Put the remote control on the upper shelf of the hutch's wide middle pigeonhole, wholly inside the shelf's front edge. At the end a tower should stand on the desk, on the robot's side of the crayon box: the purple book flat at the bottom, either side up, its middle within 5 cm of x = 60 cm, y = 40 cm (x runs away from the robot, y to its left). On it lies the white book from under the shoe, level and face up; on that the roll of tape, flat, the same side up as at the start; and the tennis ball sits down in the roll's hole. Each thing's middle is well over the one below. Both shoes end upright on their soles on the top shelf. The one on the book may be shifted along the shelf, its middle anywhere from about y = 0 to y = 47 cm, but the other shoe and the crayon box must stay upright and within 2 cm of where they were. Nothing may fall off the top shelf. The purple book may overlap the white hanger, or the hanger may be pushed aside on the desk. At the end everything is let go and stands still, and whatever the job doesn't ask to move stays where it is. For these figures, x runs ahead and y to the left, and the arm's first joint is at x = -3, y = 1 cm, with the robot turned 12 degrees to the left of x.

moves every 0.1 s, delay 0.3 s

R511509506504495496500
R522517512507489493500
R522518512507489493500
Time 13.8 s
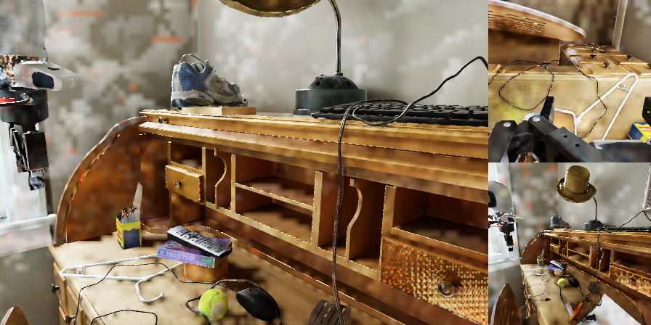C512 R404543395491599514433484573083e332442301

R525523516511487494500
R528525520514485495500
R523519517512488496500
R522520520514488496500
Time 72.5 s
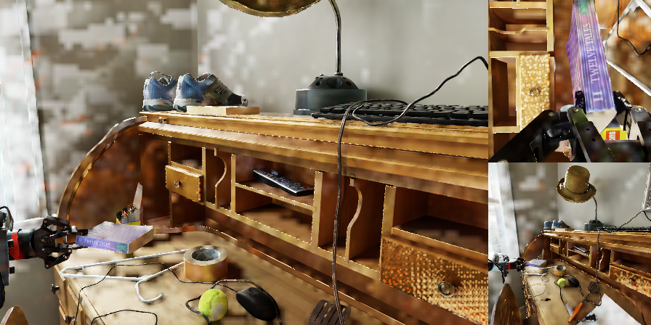C512 R396596458594504535496600500030e321489376

R461498521499488494490
R463501521498488494490
R471506521500490494490
R480508521501492495490
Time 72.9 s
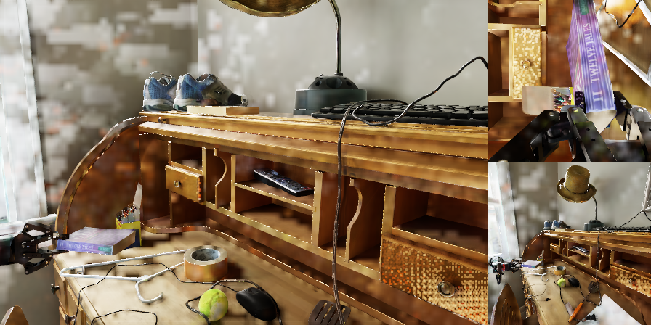C512 R382601460590506544496600494030e316489376

R488509521502494495490
R495503522503495495490
R499501524504496495490
R500500525505496495490
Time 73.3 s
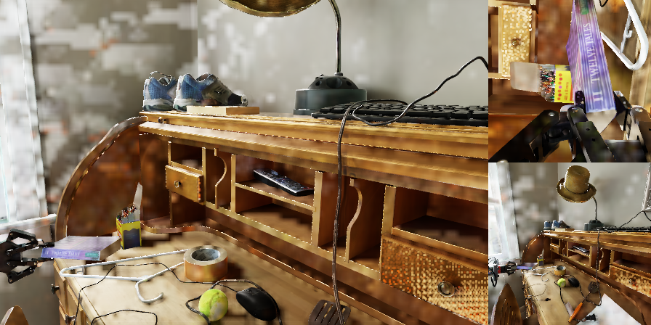C512 R373607459586509550496599489030e313491376

R501499526506497495490
R501499526506497495490
R501498525506497495490
R501499524506497496490
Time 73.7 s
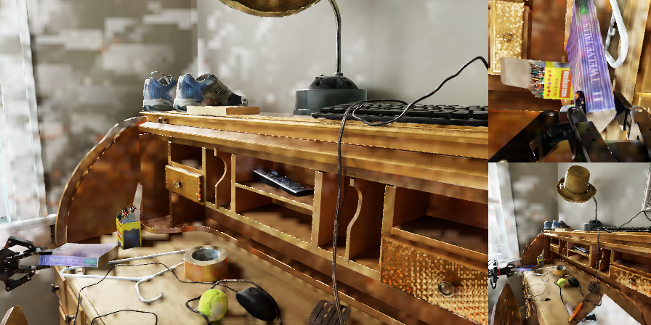C512 R372611459585510551497599487030e313494377

R501502523506497496490
R501503522506497496490
R500502522506497496490
R500502522505497497490
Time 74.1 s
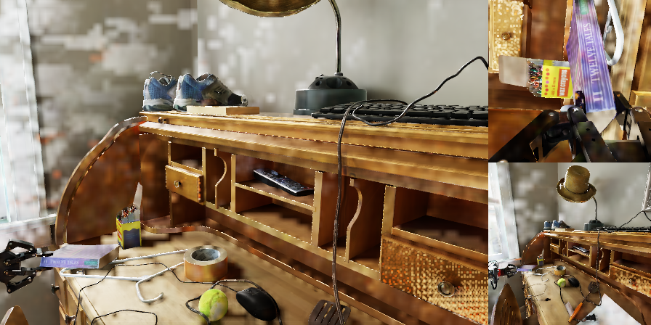C512 R372613460585509551498599487030e312496378

R500502521505497497490
R500501521505497497490
R500501521505497497490
R500501520504497497490
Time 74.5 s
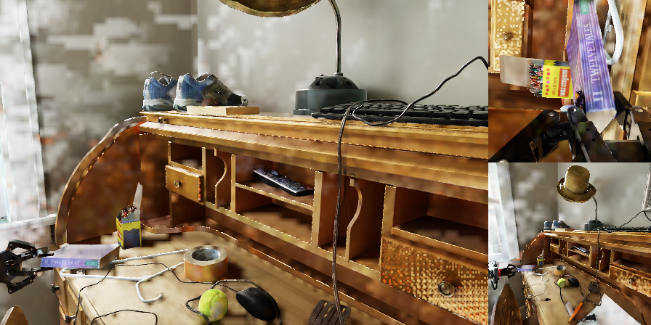C512 R372613460585508551498599488030e312497378

R499501519504497498490
R499500517503497499490
R499499512502498499490
R499499509
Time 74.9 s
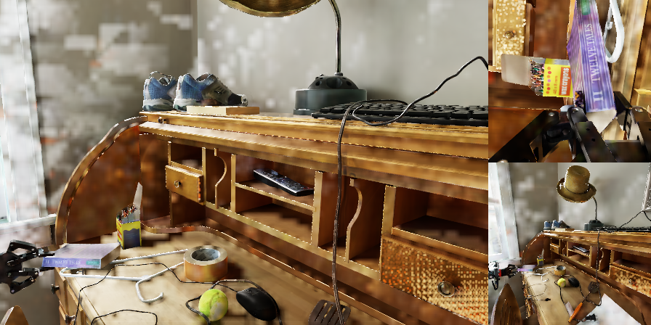C512 R372613461585506552500599489030e312498378

R499499506
R499498504
R499498503
R500498502
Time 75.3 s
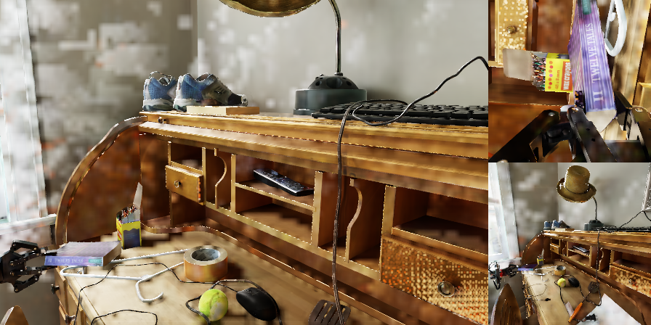C512 R372614464584503554502600491030e312501379

R500498501
R500498501
R500498501
R500498501
R500498501
R500498501
R500498501
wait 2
R500498501500500501531
R500498501500500501531
R500498501500500501531
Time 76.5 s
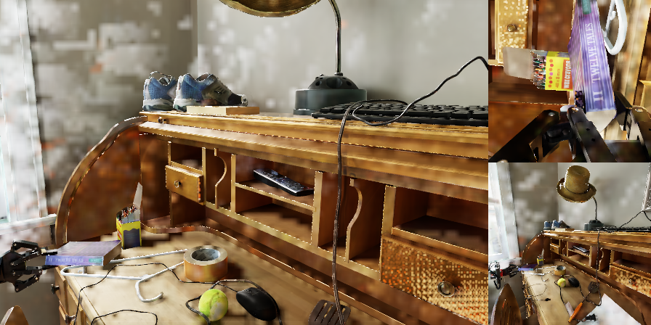C512 R372614465584503554502600492030e312501379

R501498498501501500524
R502498495500501499515
R502499494500501499505
R501499494
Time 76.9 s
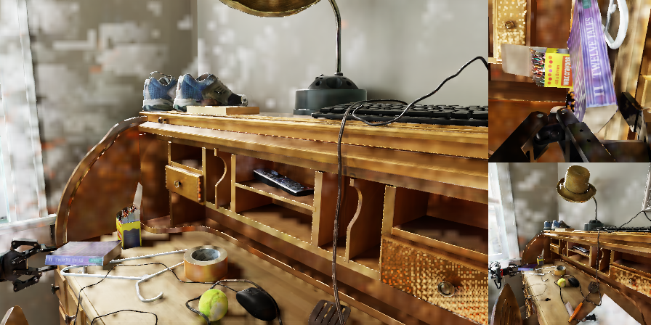C512 R371614467584504555501600492051e312501379

R501499494
R501499494
R501499495
R500498496
R500497497
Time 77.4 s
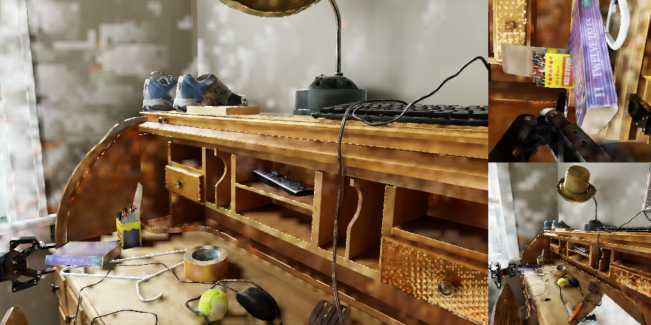C512 R372614466584504555501600492061e312501379

R500497498
R490497492
R479498487
R467497479
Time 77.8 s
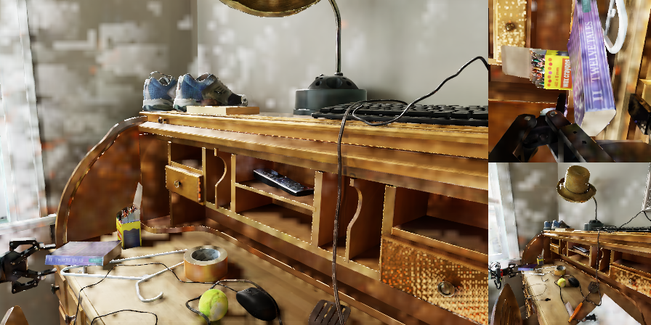C512 R372614466584504554501600491061e312501379

R459496475
R463495476
R480483474499507505500
R498472472498513509500
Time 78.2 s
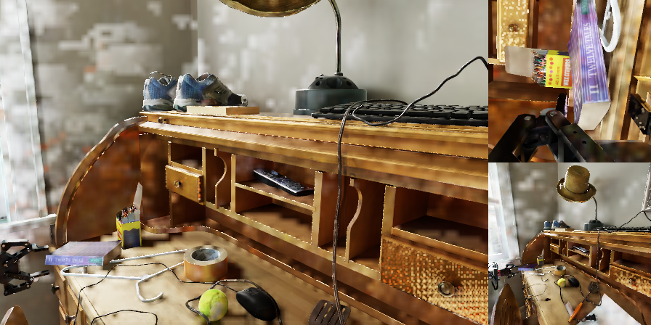C512 R367614462584503554502600491061e310500378

R518460474498518512500
R530453476496521514500
R540451479496521515500
R546451481496520516500
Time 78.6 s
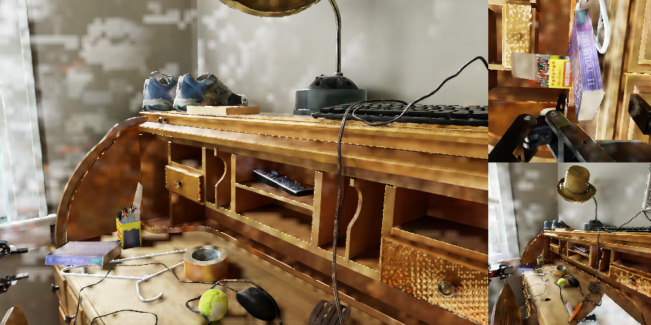C512 R360612455587505550499600492061e306497376

R551452485497516513500
R552453487497513511500
R554454492498508506500
R555456496498504503500
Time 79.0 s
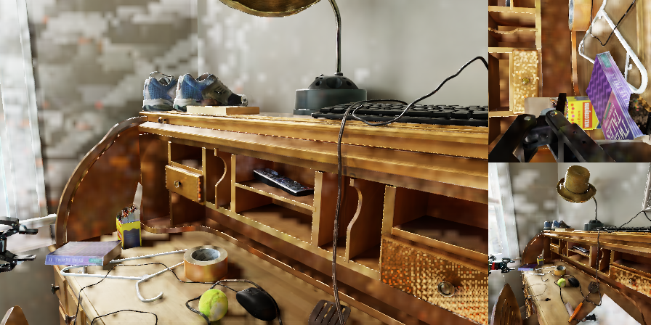C512 R372595448595515528486599494061e315480370

R555457500499501501500
R556457503499499499500
R556456505499498498500
R557455506499498498500
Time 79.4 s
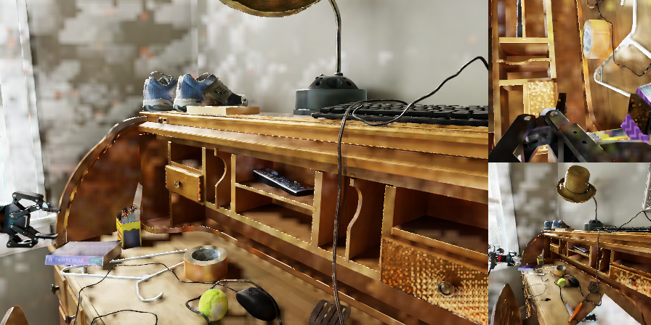C512 R387581446597518517482598497061e323470364

R557454507499498498500
R557453507499497498500
R557453506499496499500
R557452506499496499500
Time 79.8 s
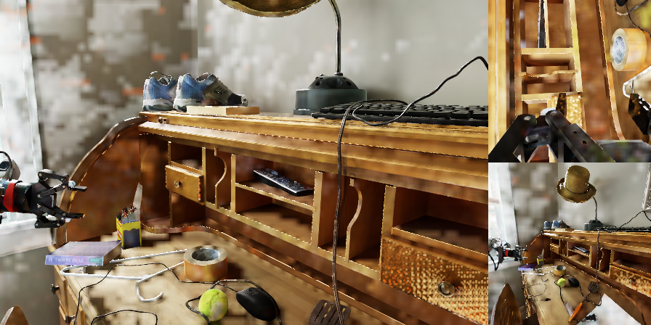C512 R407566445598513514487599499061e330464359

R556451505498495499500
R556450504498494499500
R556449504498493499500
R556449503498492500500
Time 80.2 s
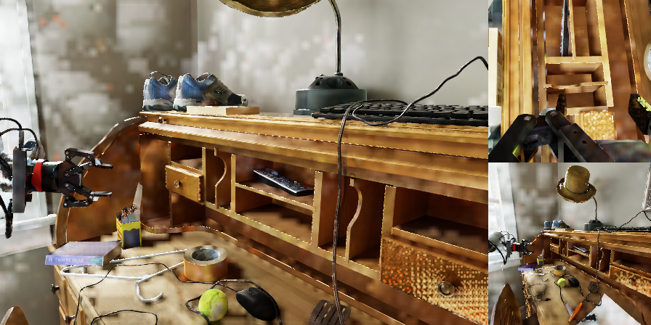C512 R424552444599509514490600500061e336459353

R556448502498492500500
R556447501498491500500
R555446500498490500500
R555446500497490499500
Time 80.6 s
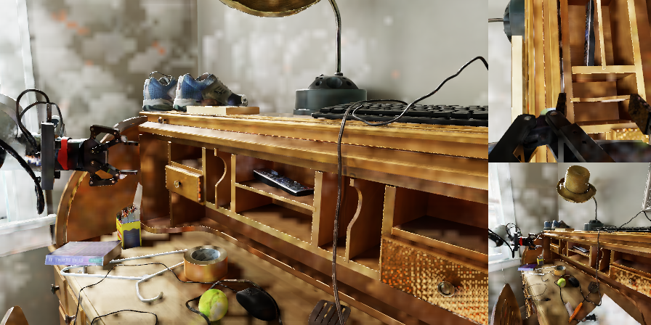C512 R439539442598507517492600500061e340455347

R555446499497490499500
R556446500497490499500
R539462504497492499500
R523477507497494499500
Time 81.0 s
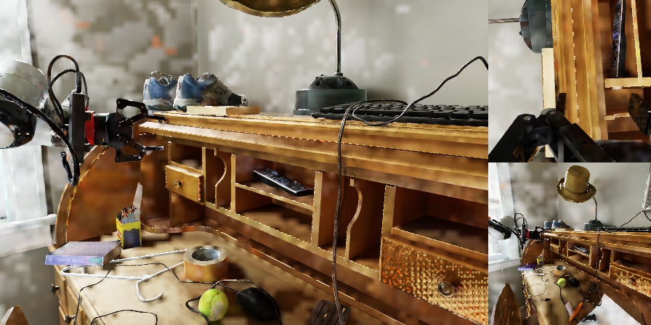C512 R458522439597507524493600501061e345452339

R508491511496496499500
R501498514496496499500
R500499514496496500500
R501499513496496500500
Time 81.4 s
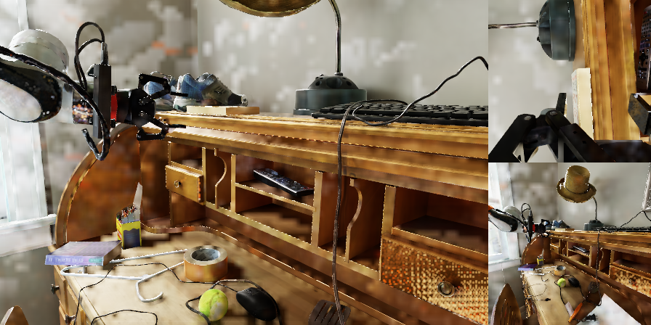C512 R470511436596506528493600501061e348450335

R503498511497497499500
R504499508
R505501504
R504502501
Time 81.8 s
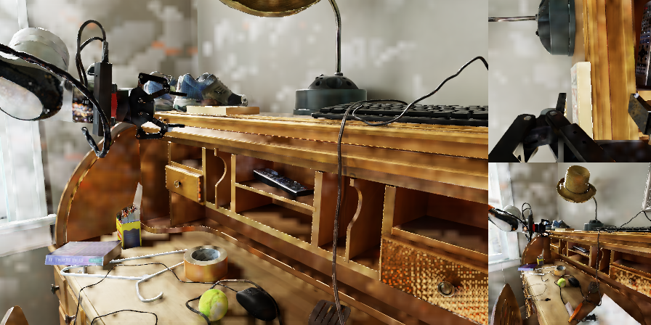C512 R469510438595507530493600499061e348450335

R503501499
R502500498
hold
hold
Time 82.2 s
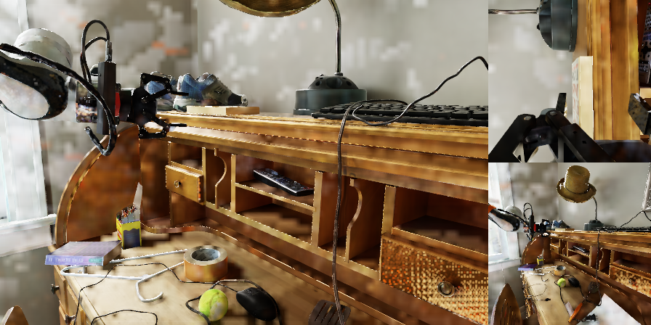C512 R470511440595507531494600497061e349451336

hold
hold
hold
hold
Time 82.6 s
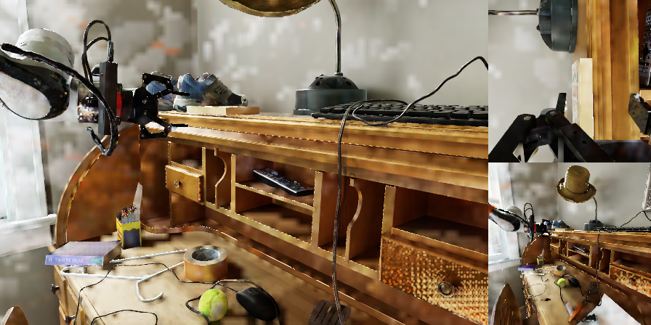C512 R470511439595507531494600497061e349451337

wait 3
R513499503
R527499507
R528499507
R532502510
R532505514
R524505514
R524505515
R523505514
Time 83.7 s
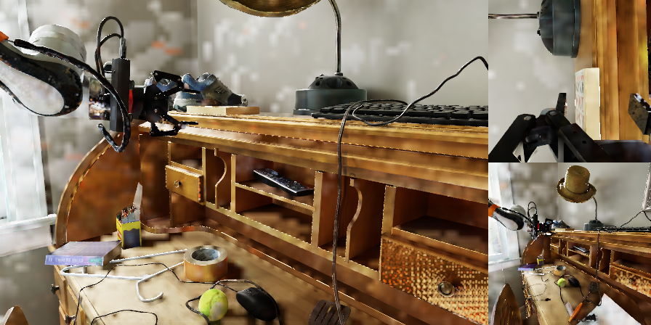C512 R477509439595507531493600497061e351453339

R523504513
R518504511
R516504510
R514504509
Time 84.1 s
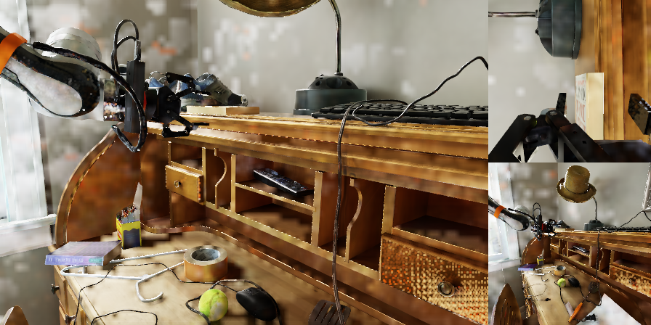C512 R482510441595507531494600497061e354456343

R514504509
R514504509
R514504508
R514504508
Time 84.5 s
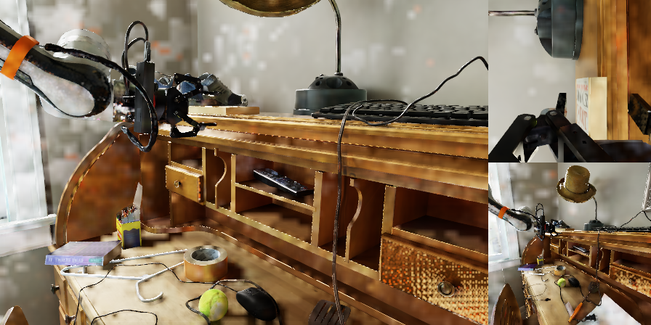C512 R486510443595507531494600496061e356458346

R512504507
R509504507
R506504506
R504504505
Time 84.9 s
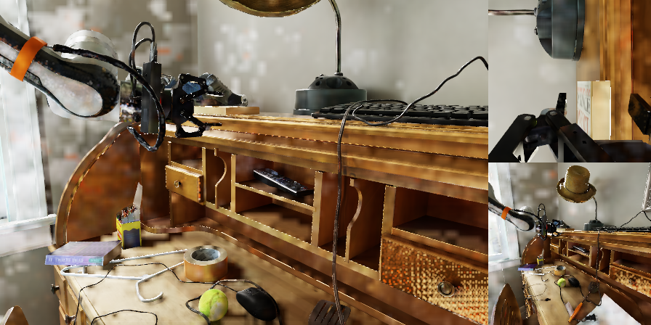C512 R489510444595506532494600496061e358460347

R504504505
R503504504
R503504504
R502503503
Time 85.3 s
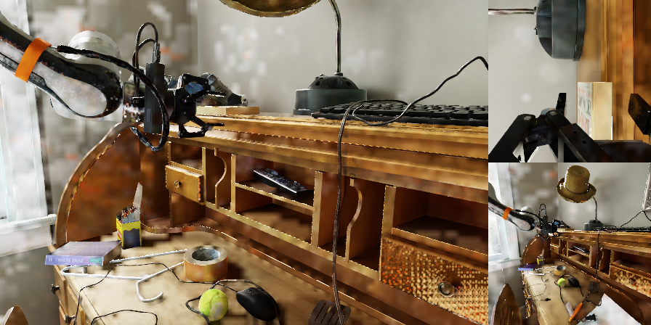C512 R490510445595506532495600496061e358461348

R502502502
R501500500
hold
hold
